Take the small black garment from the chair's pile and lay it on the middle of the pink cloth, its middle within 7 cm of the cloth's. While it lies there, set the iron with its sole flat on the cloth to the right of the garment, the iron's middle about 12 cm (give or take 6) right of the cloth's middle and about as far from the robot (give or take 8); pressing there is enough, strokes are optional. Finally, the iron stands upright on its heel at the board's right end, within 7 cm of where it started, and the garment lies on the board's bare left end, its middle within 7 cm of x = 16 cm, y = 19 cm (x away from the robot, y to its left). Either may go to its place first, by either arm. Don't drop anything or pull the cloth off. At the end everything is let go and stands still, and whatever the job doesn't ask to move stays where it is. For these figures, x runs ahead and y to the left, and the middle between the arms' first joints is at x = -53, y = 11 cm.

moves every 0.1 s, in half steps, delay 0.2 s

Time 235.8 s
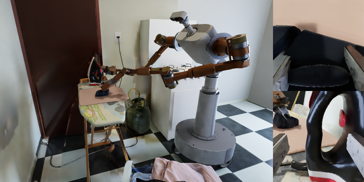C520 R418599655478500402406475521050e514608702 L428619578431566530538499592034e550564511

hold
L503486499
L505466498
L509442486
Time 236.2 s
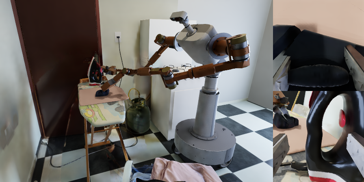C520 R418599655478500402406475521050e514608702 L429619578431566529538499592034e549564508

L513424481
L519420471
L528420466e476476416
L530424460e480472418
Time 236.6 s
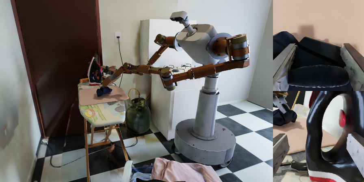C520 R418599655478500402406475521050e514608702 L432606574432567529538499592034e546562497

L528424459
L523438466
L518450475
L509476486
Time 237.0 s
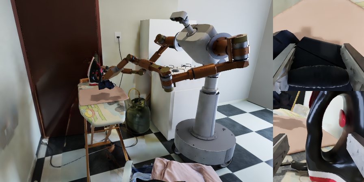C520 R418599655478500402406475521050e514608702 L438590567432567529538499592034e543559484

L501492496
hold
hold
hold
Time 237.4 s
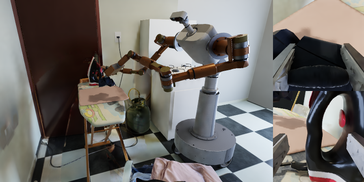C520 R418599655478500402406475521050e514608702 L439587565431567529538499593034e542557481

hold
hold
hold
L498514471501498498490e502506477
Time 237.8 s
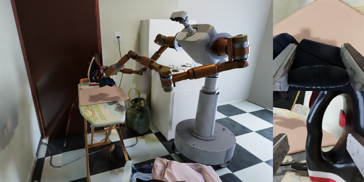C520 R418599655478500402406475521050e514608702 L439587565431567529538499593034e542558479

L495546398500494496490e512522423
L502584313498486493490e530540362
L519612255495482490490e553546323
L542614251494482487490e572540320
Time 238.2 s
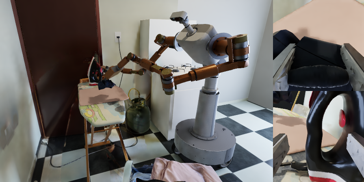C520 R418599655478500402406475521050e514608702 L439595546432568526534498594034e546561465

L552596287496484488490e576528349
L543560362498490493490e556516401
L521524444e525506460
L504506489
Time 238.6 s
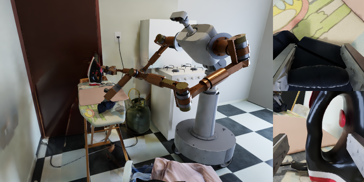C520 R418599655478500402406475521050e514608702 L449615503435575516523499597034e557568438

hold
hold
hold
hold
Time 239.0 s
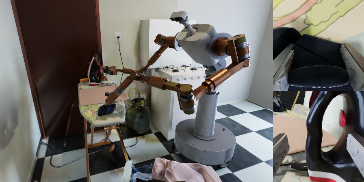C520 R418599655478500402406475521050e514608702 L449616502436575516523499597034e559568434

L500498500500500500534
L500498500498500499534
L500500500500500500525
hold
hold
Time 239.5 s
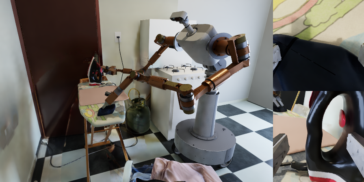C520 R418599655478500402406475521050e514608702 L449615502435575516524499597068e559568434

hold
hold
L513480499
L526460495
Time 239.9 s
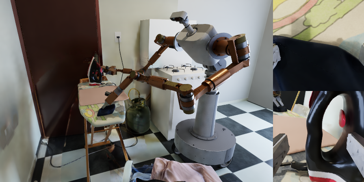C520 R418599655478500402406475521050e514608702 L449615502435575516523499597068e559567433

L538434489499500497500
L548414486
L548404486498500495500
L549404484498500493500
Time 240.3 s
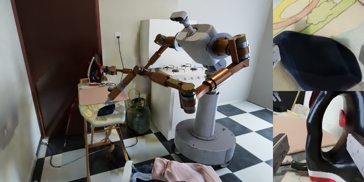C520 R418599655478500402406475521050e514608702 L457603501436575516524499597068e560563429

L538416489498500493500
L531432490
L517462496
L503490497
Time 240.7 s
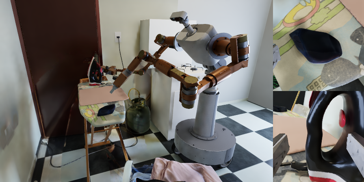C520 R418599655478500402406475521050e514608702 L465585498440578515524499597068e559556425

hold
hold
hold
hold
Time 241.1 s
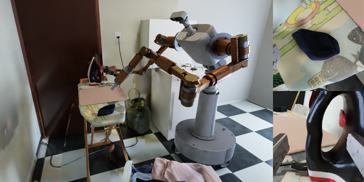C520 R418599655478500402406475521050e514608702 L466583498439578515524499597068e559554424

hold
hold
hold
hold
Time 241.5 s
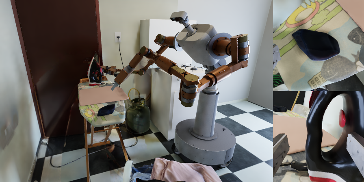C520 R418599655478500402406475521050e514608702 L466583498439578515524499597068e559554424

hold
hold
hold
hold
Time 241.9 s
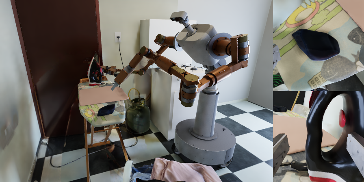C520 R418599655478500402406475521050e514608702 L466583498440578515524499597068e559554424

hold
hold
hold
hold
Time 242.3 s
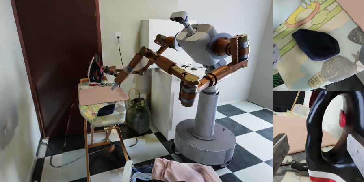C520 R418599655478500402406475521050e514608702 L466583498440578515524499597068e559554424

done
